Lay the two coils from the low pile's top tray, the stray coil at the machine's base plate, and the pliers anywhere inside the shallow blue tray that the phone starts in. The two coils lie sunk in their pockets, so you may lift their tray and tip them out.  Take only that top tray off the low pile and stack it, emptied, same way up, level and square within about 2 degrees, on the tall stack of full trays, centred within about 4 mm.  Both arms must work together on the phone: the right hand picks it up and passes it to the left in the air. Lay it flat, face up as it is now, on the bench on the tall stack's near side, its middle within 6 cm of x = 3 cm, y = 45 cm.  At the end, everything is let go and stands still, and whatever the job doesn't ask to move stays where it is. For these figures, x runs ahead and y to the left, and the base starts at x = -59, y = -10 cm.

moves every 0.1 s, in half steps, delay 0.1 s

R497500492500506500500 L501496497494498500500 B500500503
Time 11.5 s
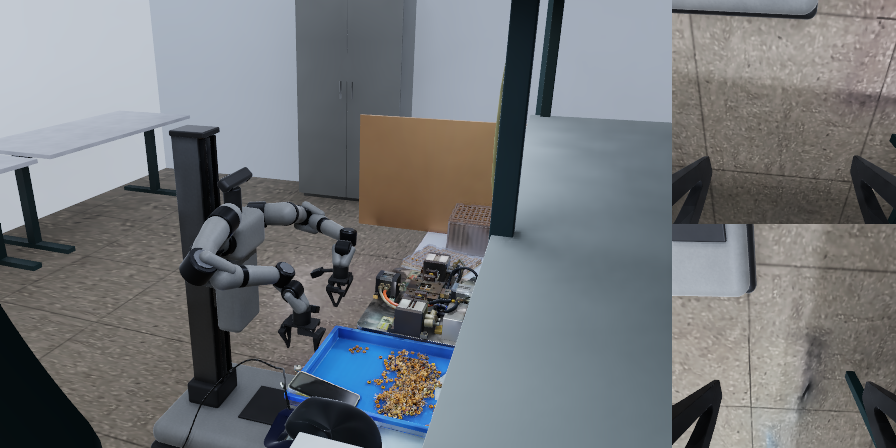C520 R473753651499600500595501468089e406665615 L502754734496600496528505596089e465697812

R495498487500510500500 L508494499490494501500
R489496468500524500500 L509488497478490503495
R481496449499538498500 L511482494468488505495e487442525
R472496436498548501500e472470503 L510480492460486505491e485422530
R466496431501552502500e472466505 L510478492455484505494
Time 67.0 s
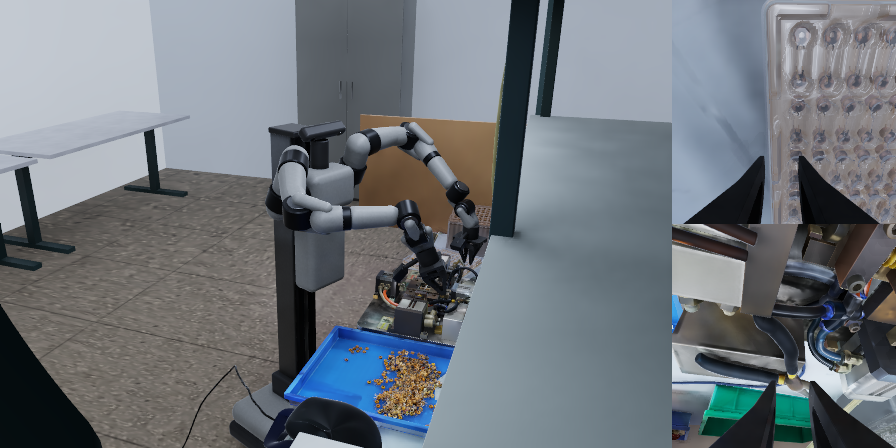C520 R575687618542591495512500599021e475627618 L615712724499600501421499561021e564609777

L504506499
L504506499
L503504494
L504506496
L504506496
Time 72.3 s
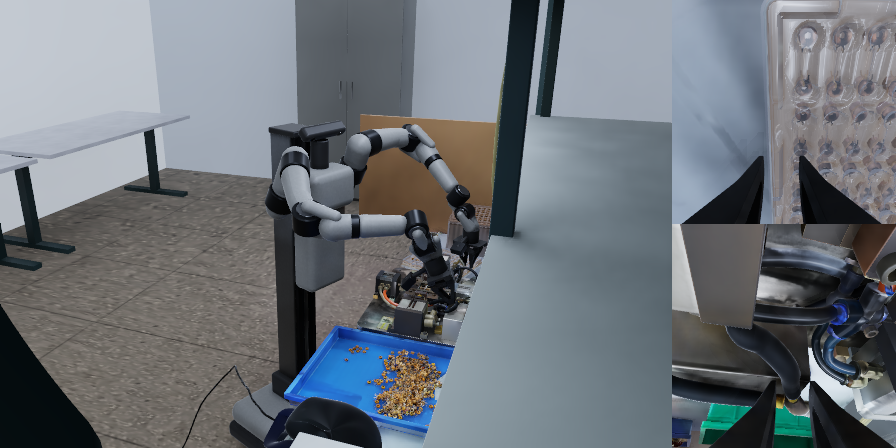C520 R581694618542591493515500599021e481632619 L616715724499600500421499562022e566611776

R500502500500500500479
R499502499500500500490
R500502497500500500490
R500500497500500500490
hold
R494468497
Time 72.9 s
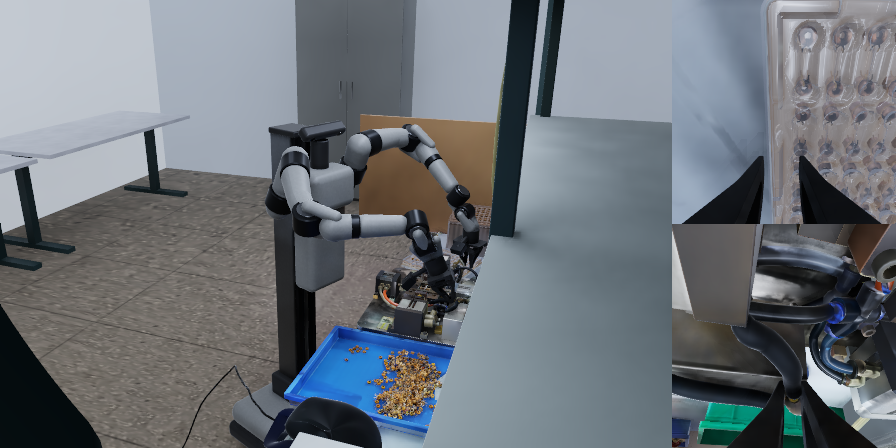C520 R581693618542590494514500599010e481631619 L616715724499600500421499562022e566611776

R489434497
R471424484500506500490
R453424468499512501490
R427454432497526500490
R403476410497536500490
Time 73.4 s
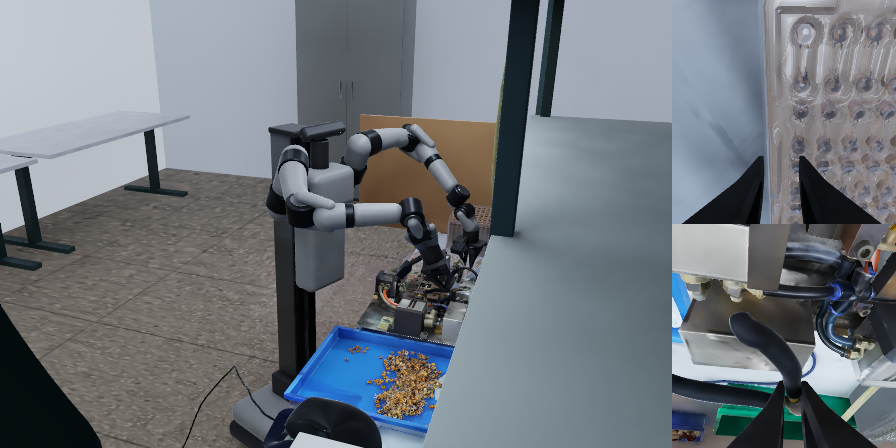C520 R575683615541591492521499598010e475625618 L616715725499600500421499561022e565611776

R387490395499542499490
R382496397500540500490
R389492401500540500490
R389494404500540500490
R391500408500540500490
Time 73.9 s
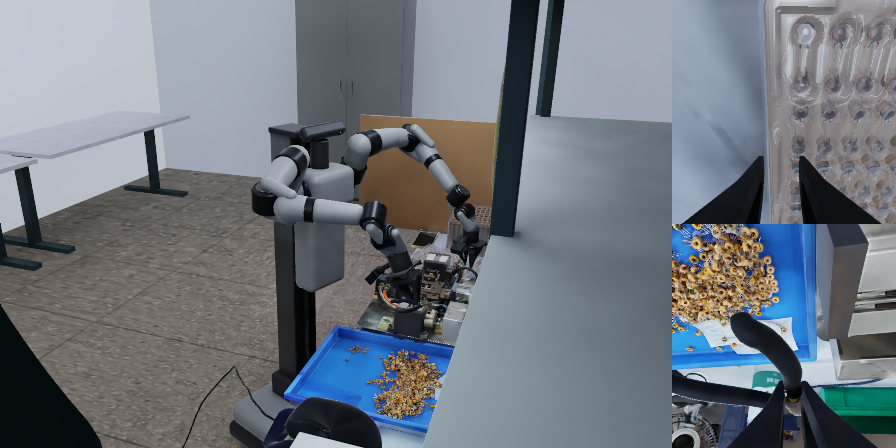C520 R549681589536590477552501585010e454617618 L616715725499600500421499561022e565611776

R393502411500540500490
R399518420501540501490
R404530423501542499490
R411548433501542499490
R417560441501544501490
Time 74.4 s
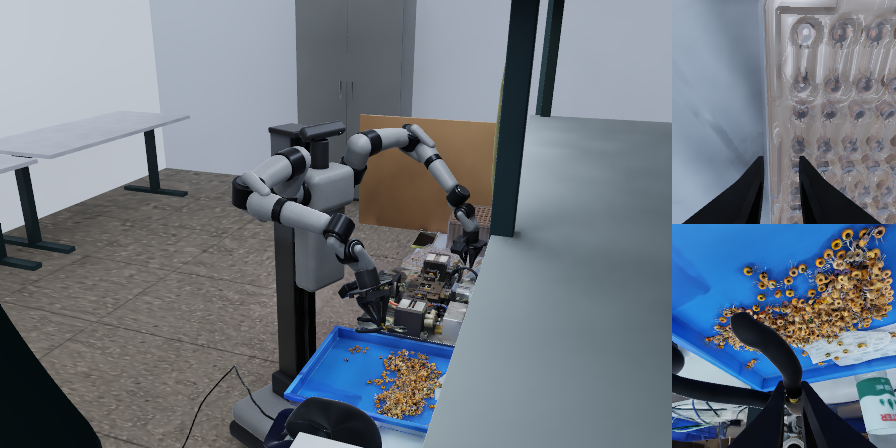C520 R526686568527590466578500563010e442615621 L616715725499600500421499561022e565611776

R423572449501544501490
R430578453501542499490
R437580460501538499490
R444578468503534500490
R468564484503520500490
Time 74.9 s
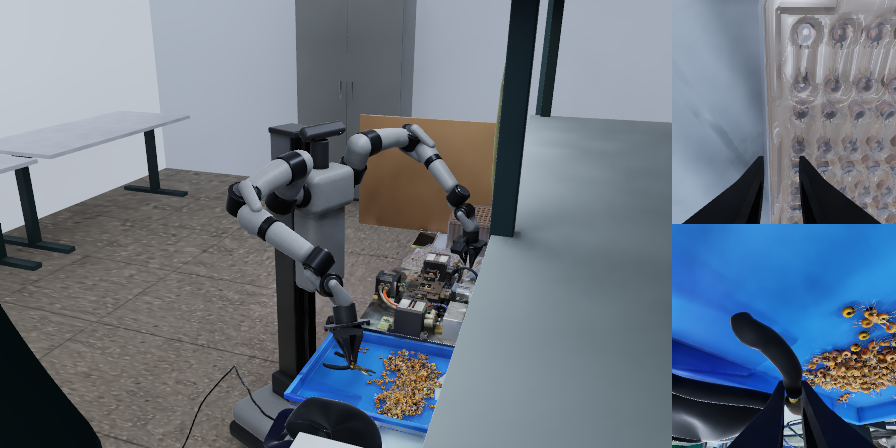C520 R508706555513590459595500531010e439620621 L616715725499600500421499561022e565611776

R490552496501506499490
R510542507
R514534506
R507520502
R507510502
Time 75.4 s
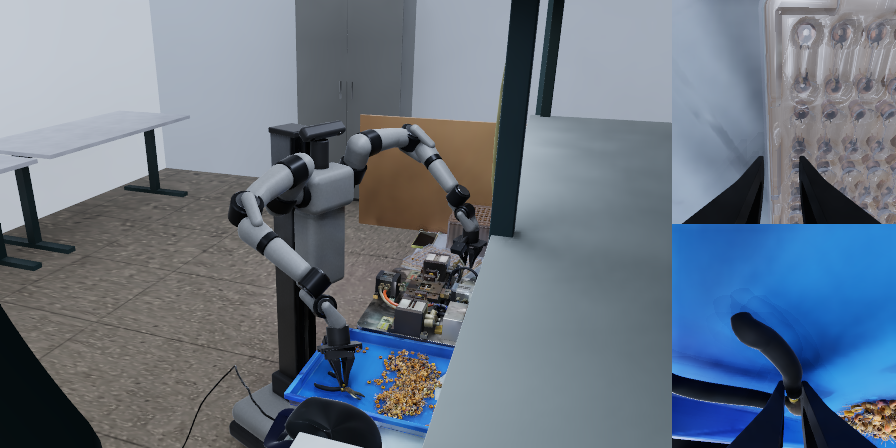C520 R504718553510591459597501525010e440626619 L616715725499600500421499561022e565611776

R508500500
R508496500
R507496502
R507496502
R508496503
R507496502
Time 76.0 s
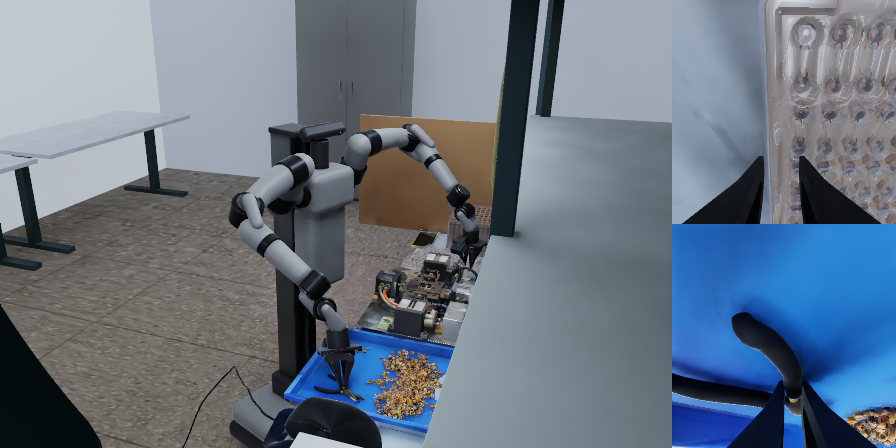C520 R504719553510591459597500525010e440627619 L616715725499600500421499561022e565611776

R506496503
R504496502
R504496502
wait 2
R500500500500500500515 L500498500500498500486
R499500501501500501515 L500498503500498500486
R499500501500500500514 L500498500500500500491
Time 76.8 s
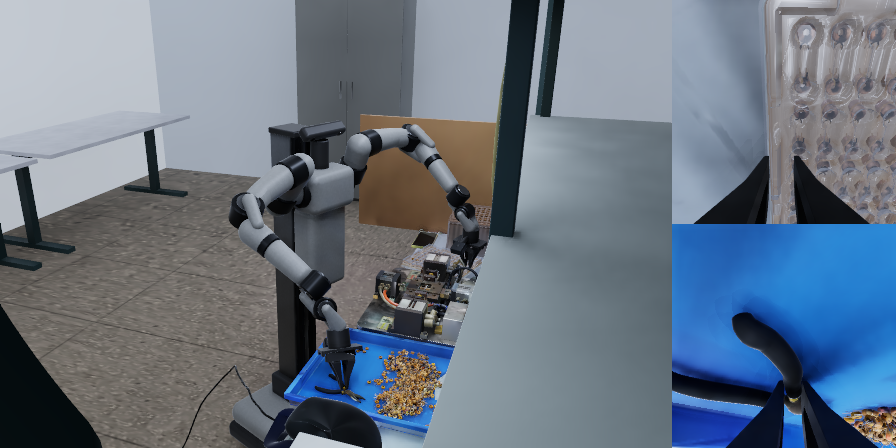C520 R505719553511591459597500525016e440627619 L616715725499600500421499561011e565611776

hold
R490462501
R487424501
R475402497 L499496501500500500495
R462402489 L500494500500500500495
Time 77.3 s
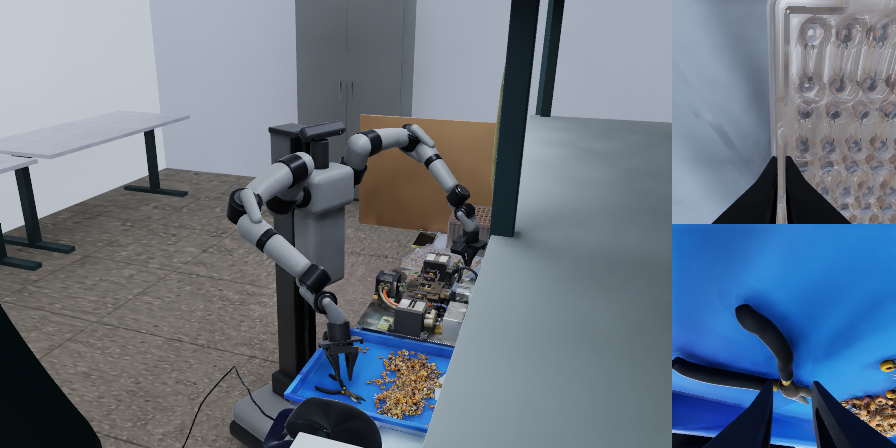C520 R505713556512591460596499527024e438623620 L616715725499600500421499561005e565610776

R432418490504516502500 L500486500
R413430489511528500500 L500478500
R380450484516540502500 L500468500
R360464481517544500500 L501462499
R345472479517546500500 L500446494
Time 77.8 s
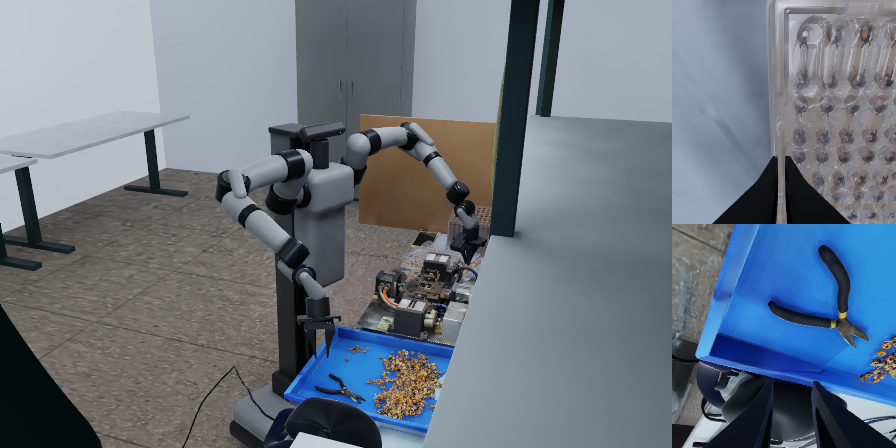C520 R488697554506594466600497508024e430613626 L615712724499600500421499562005e564609777

R343474481520546500500 L500432492
R350476485520546500500 L502420487
R356476485517544500500 L500418486
R381478489516536499500 L489412474499504499496
R398480489513532499500 L480402464499508499496
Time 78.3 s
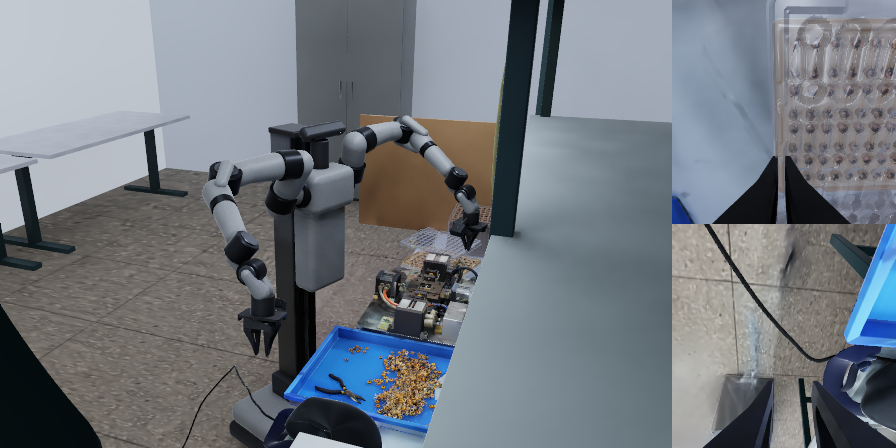C520 R453693550496598481596498471024e425608631 L613696722498600501422498562005e559604780

R436488494508522500500 L466406447499512499496
R458490499506512500500 L458418438497514497496
R482492501 L433448412499522499496
R490490498 L414466386499528499496
R494492500 L399480367500534500496
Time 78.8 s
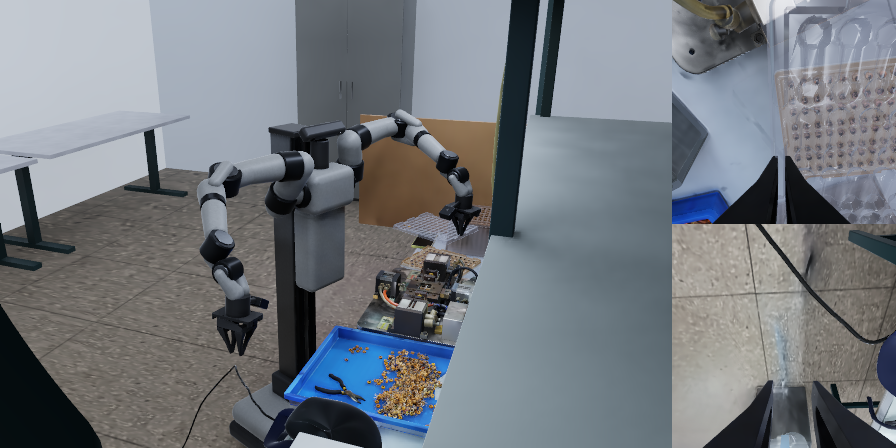C520 R441692549494599487591500459024e425609631 L601679707499600501431499572005e557600779

R496492498 L401484367499532499496e560516438
R494492500 L401486367499532499496e564522422
R494492500 L397494372500532500496
R494494500 L394498374503534503496
R496494498 L394490369500536500496
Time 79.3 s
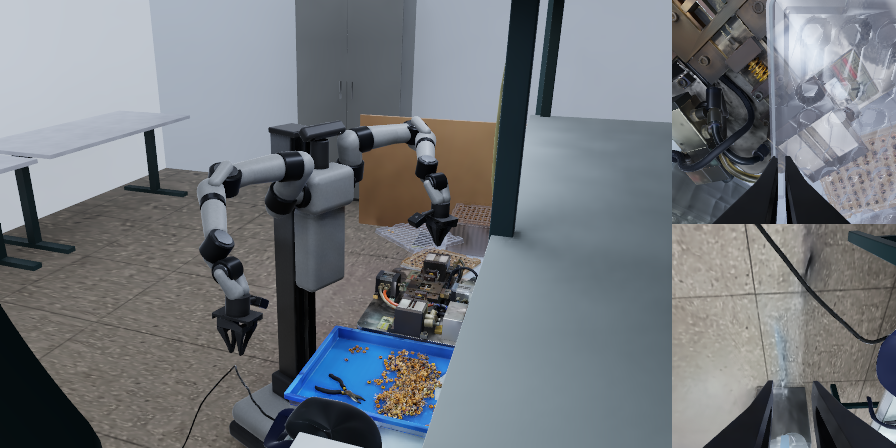C520 R441691549495599487591500459024e425609631 L576676675499600501453499588005e569604761

R497496500 L397486363497540497496
L400488366496542496496
L399484365493544496496
L397482366493546496496
L397484369494546494496
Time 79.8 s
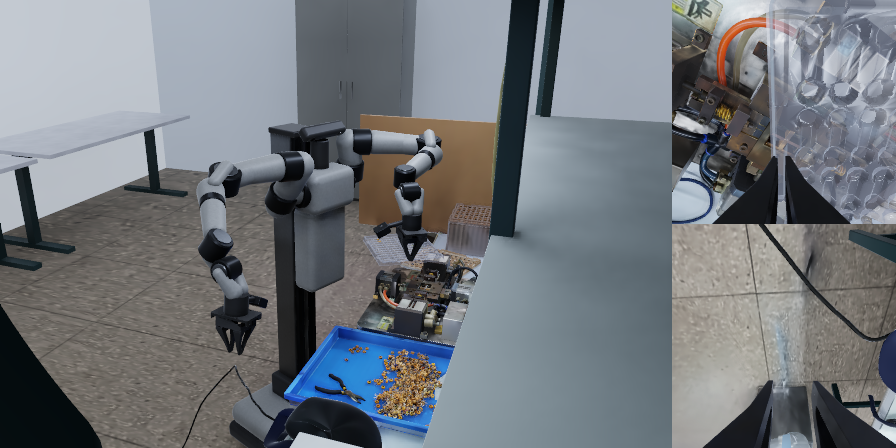C520 R441691549494599487591500458024e425609631 L552674644501600498485502599005e575609730

L397486372494544494496
L412486390494538497496e452496394
L426486410496532498496e450490415
L453488439497520497496
L468494461499512499496
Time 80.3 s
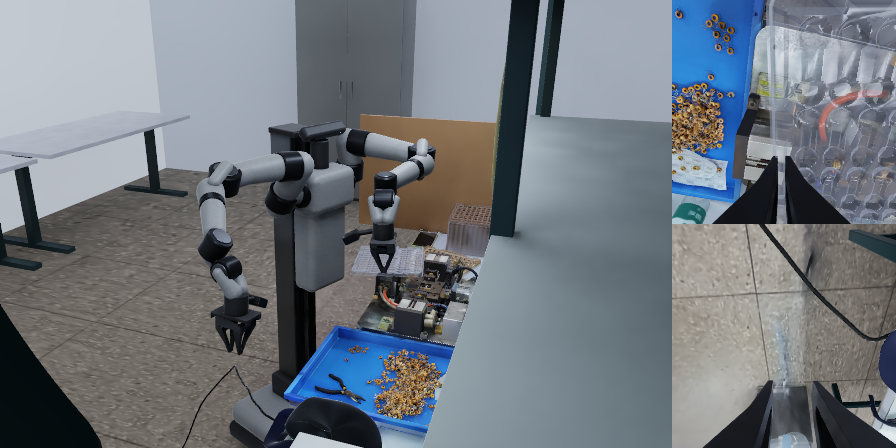C520 R441691549494599487591500458024e424609631 L531672618503600494517505598005e566611705

L485496481
L499496490e493490496
L504494496e494488500
L504496496
hold
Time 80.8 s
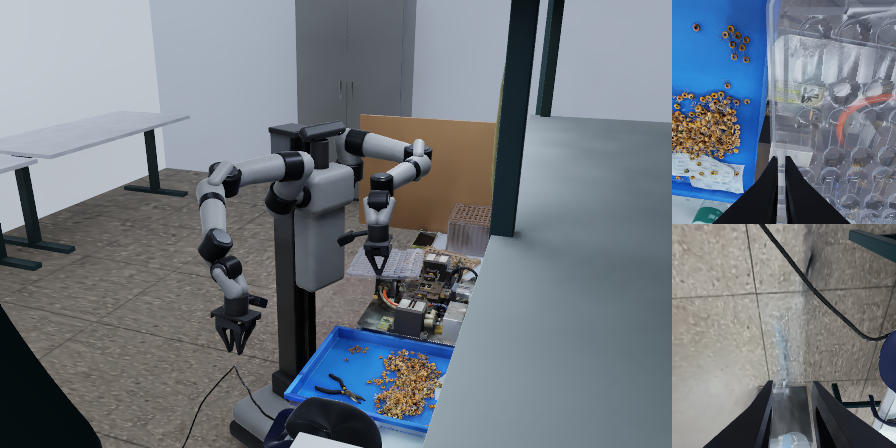C520 R441691549494599487591500458024e424609631 L529671614504600493521506598005e563611701

hold
hold
hold
hold
hold
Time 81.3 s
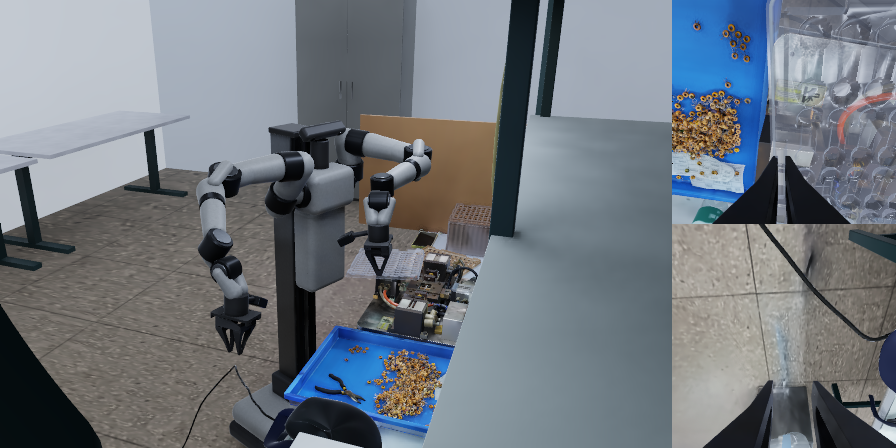C520 R441691549494599487591500458024e424609631 L529671614504600493521506598005e563610701

hold
L490494490496504498496
L479490481493508498496
L453480456487518495496
L434470436482526495496e460490458
L409462416476536495496e446492446
L396454406472540494496
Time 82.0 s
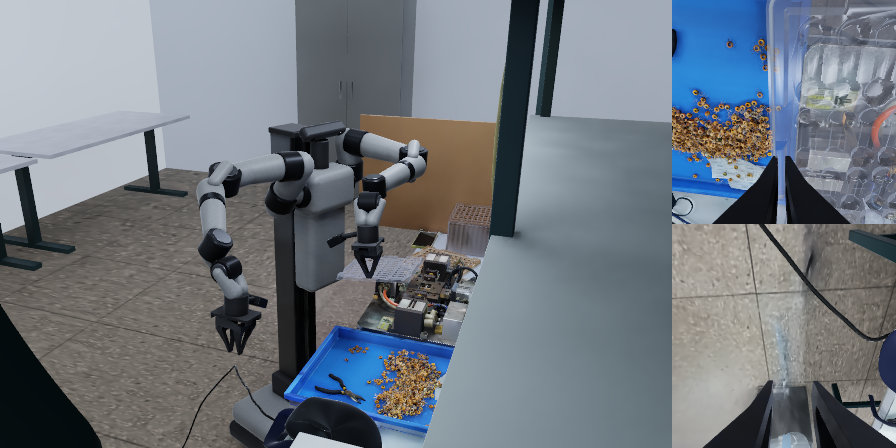C520 R441691549494599487591500458024e424609631 L520669605504599484535513593005e558610695

L392452401470540492496
L389454404472540494496
L407458423466532496496
L424464440459526500496
L445470453456522500496e499518493
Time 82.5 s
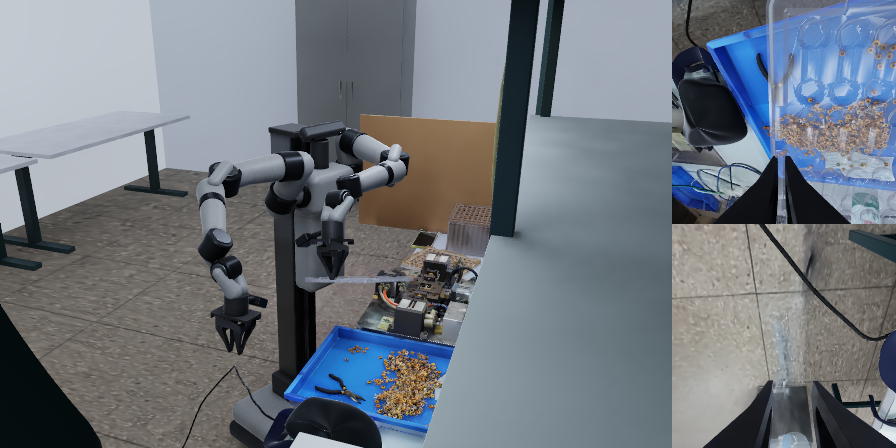C520 R440691549494599487591500458024e424609631 L496659583500590457562534571005e543611683

L453478456456520500496e504522493
L457488466456516503496
L460490472455512505496
L471498484453506506496
L482506490455500507496
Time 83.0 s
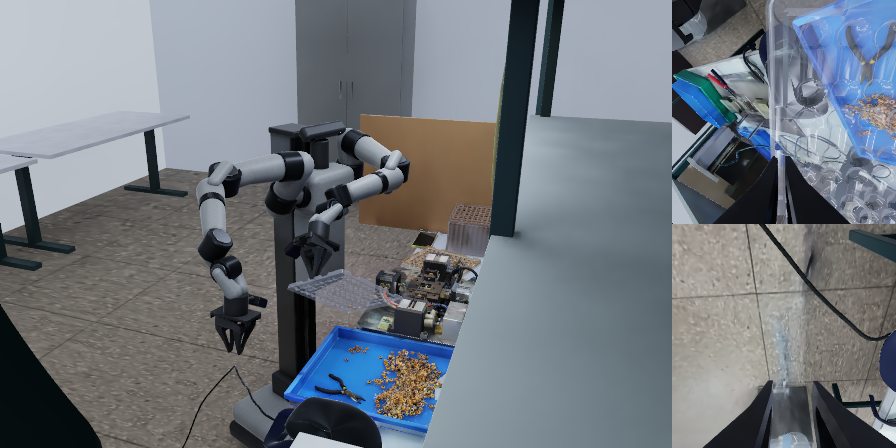C520 R440691549494599487591500458024e424609631 L485655573490566425570558542005e544616682

L489512505455500507496
L498508513455500507496
L499506523460500508496
L504504527463498508496
L503500533463500508496
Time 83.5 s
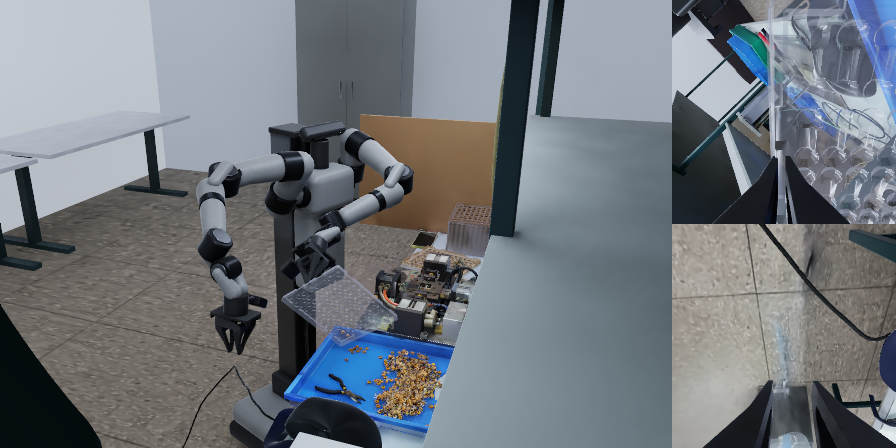C520 R440691549494599487591500458024e424609631 L483659576487533407567572517005e548624683

L503502541463500508496
L508502543464498506496
L506500544466500508496
L503498541470500506496e510544507
L502498537476500507496
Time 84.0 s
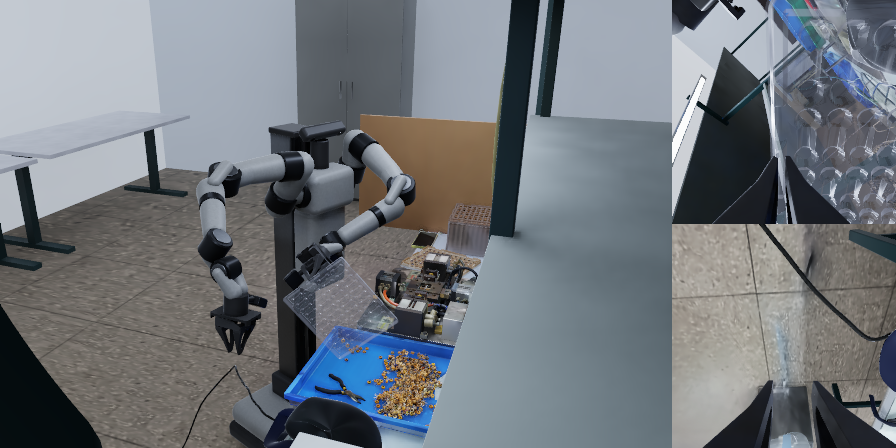C520 R440691549494599487591500458024e424609631 L484661585486503401564576493004e550633685

L504500524484498507496
L504498516490500504496
L503492509494500503496
L506492503
L504494502
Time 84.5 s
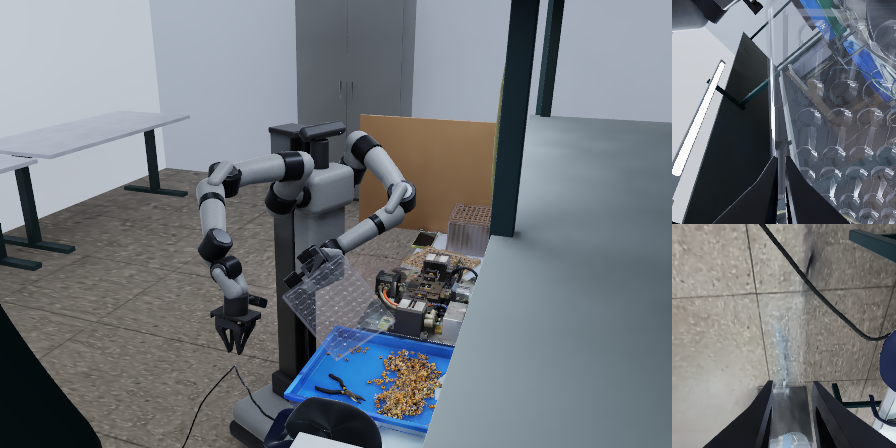C520 R440691549494599487591500458024e424609631 L483661590485493401562577486004e551638686

L504494502
L504494502
L504494502
L503496500
L503496500
L500496500
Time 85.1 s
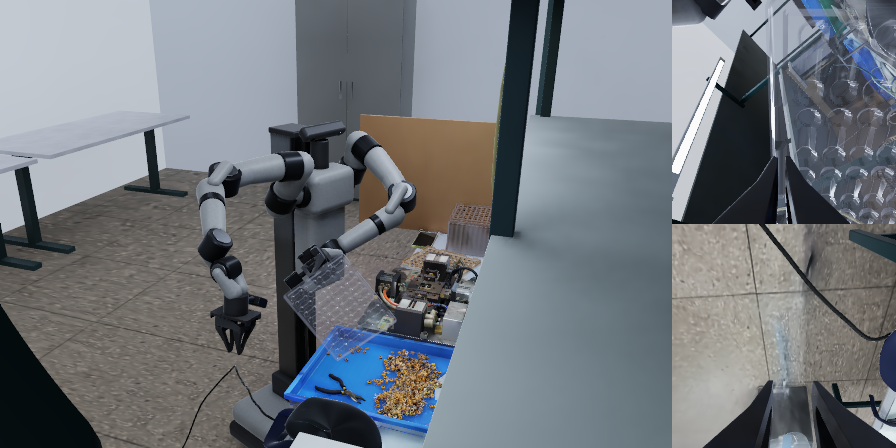C520 R440691549494599487591500458024e424609631 L484661590486493401562577486004e551637686

L500496500
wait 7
L500496492506500500496
L498494483513500499496
L497490462531500495496
L494486448545500493496
L497480442558500491496
L496486446567500489496
L501476455567500489496
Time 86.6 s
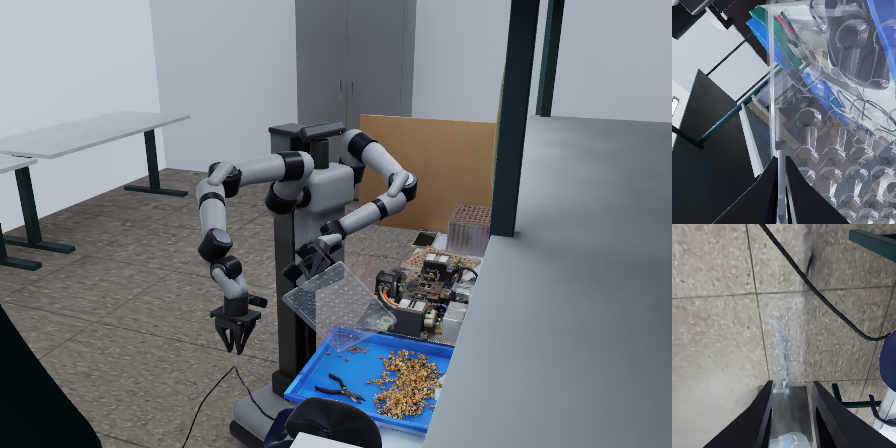C520 R440691549494599487591500458024e424609631 L483659579486529405565575513004e550628685

L508472459567500489496
L519482493567496492496
L529494522567492492496
L546516551565486493496
L568524560562476496496e506490503
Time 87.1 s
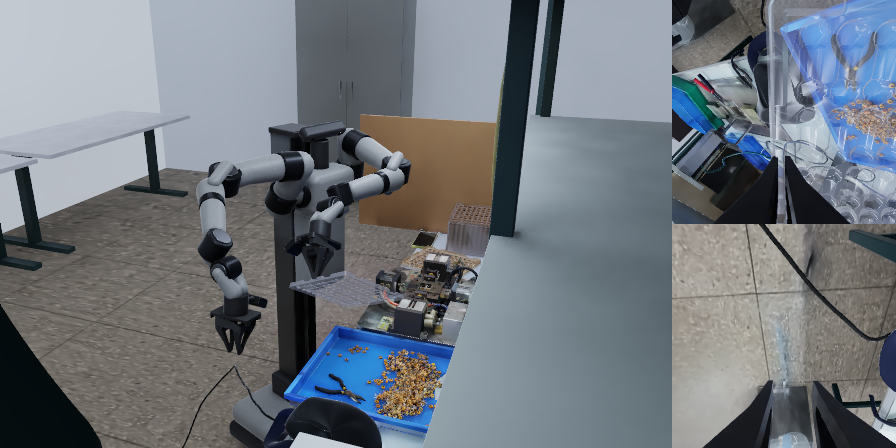C520 R440691549494599487591500458024e424609631 L488656577494578437568550554004e545616683

L583532578555470500496e534502518
L600536587549462505496
L618542603541456508496
L625542610535454508496
L627544622532452508496
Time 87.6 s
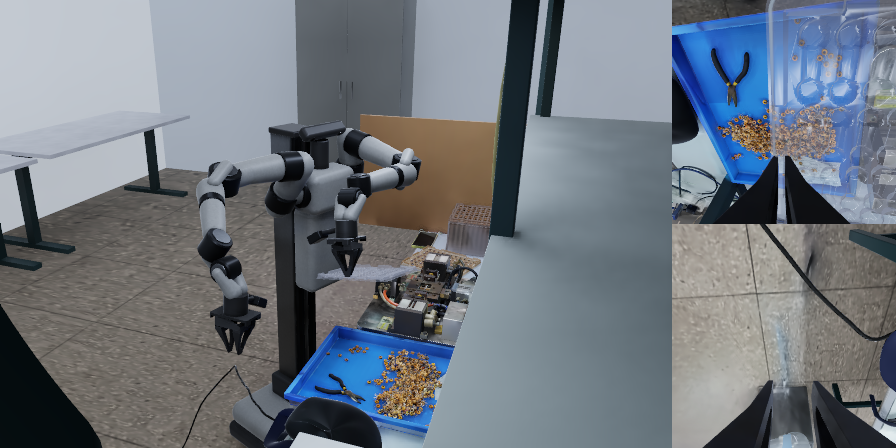C520 R440691549494599487591500458024e424609631 L510664597504597474545521587004e554614690

L629540623532450508496
L620528629522452506496e559464605
L616522633513454505496e553458621
L616510636506454503496
L616504636504452504496
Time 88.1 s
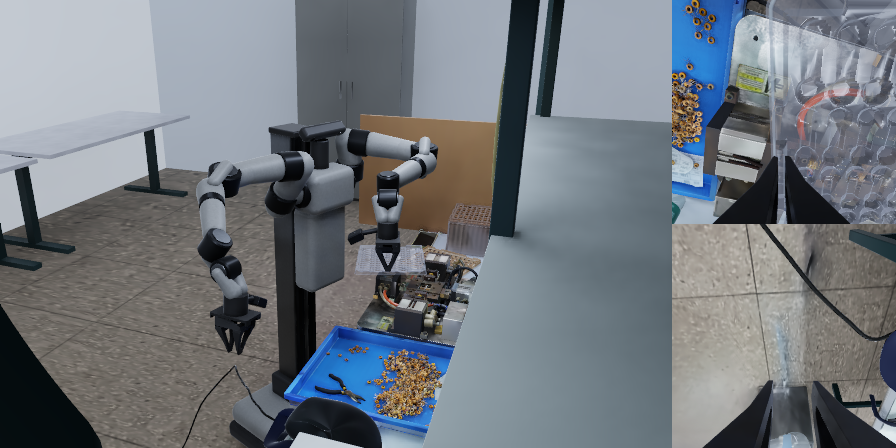C520 R440691549494599487591500458024e424609631 L538673628503600495505505600004e570610714

L614508640507452504496
L610510641507452504496
L610504638504454504496
L610502638504456504496
L610496633503462503496
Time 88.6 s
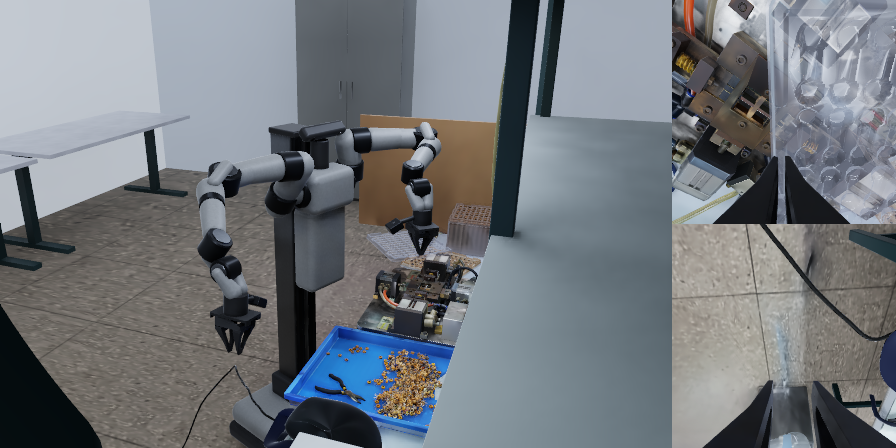C520 R440691549494599487591500458024e424609631 L566674660501600499465501594004e573605747

L603494628501468501496
L601490625501472501496
L602490627501470501496
L605490627501470501496
L608490630501468501496
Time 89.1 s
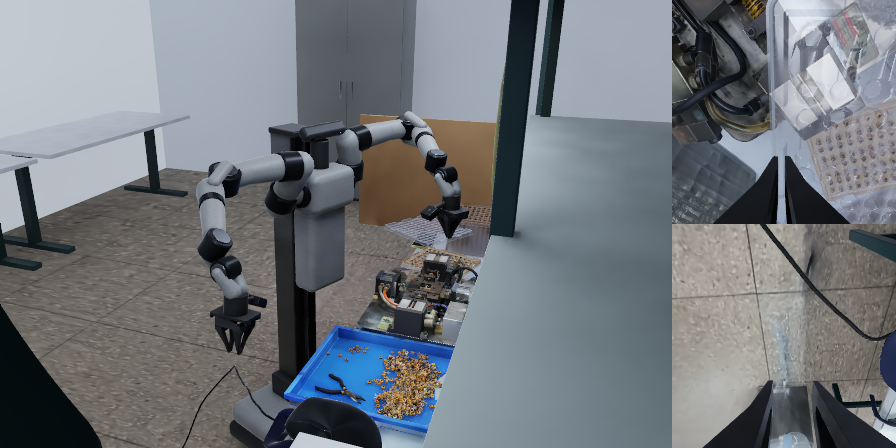C520 R440691549494599487591500458024e424609631 L592672690501600500442501581004e562600772

L600492628500468503496
L599492627500470503496
L601492625500470503496
L603488622500470503496
L595492614500474503496
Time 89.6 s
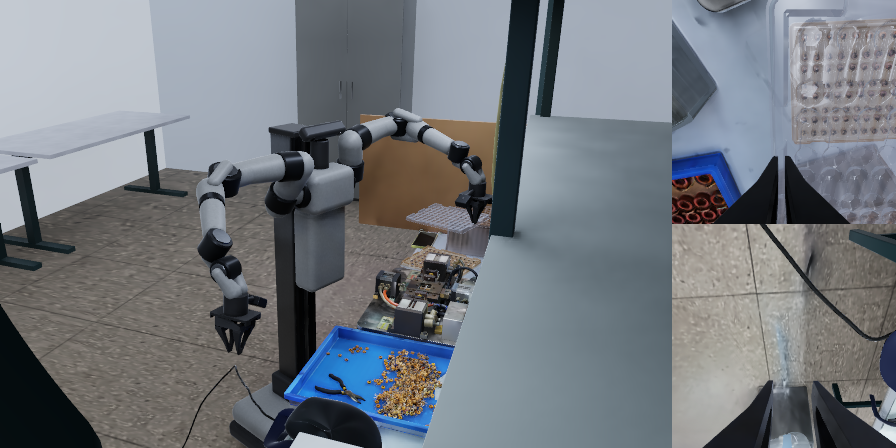C520 R440691549494599487591500458024e424609631 L619671721501600500422500563004e555599782

L587500605500476503496
L573508588500482503496
L565510576500488503496
L559514565500492503496
L561516564500490503496
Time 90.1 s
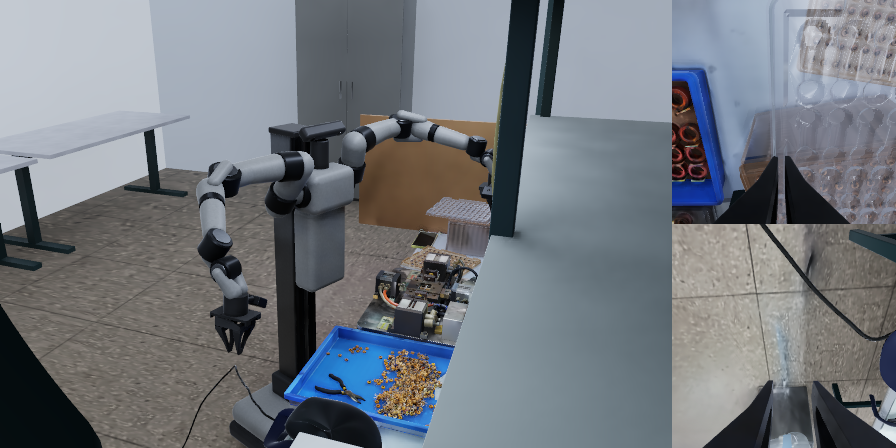C520 R440691549494599487591500458024e424609631 L641672746501600500412500548004e558602781

L561518566500488503496
L561520566500490503496e543534484
L557520562500492503496e543540481
L547528566501490504496
L533530563503490506496
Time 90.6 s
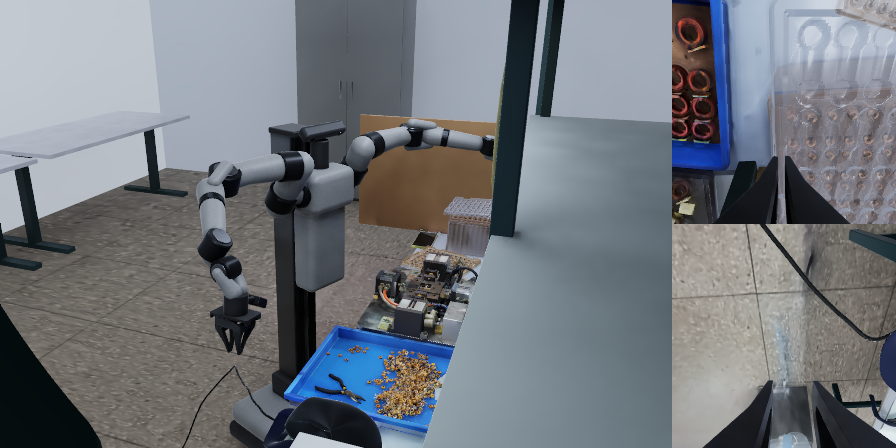C520 R440691549494599488591500458024e424609631 L657675762502600499408502538004e567609776

L533514532498496504496
L521506513
L511508509499500501496
L501506504
hold
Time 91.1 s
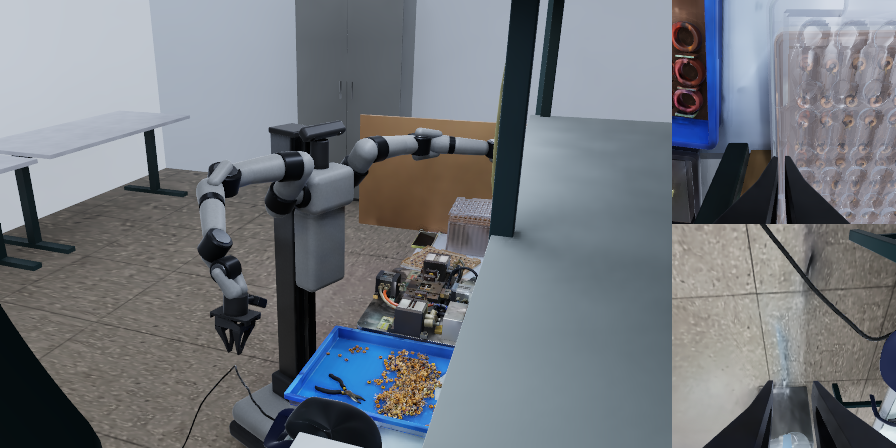C520 R440691549494599488591500458024e424609631 L663679770500600500406500534004e574615771

L500494497
L500494497
L500494497
L499496499
hold
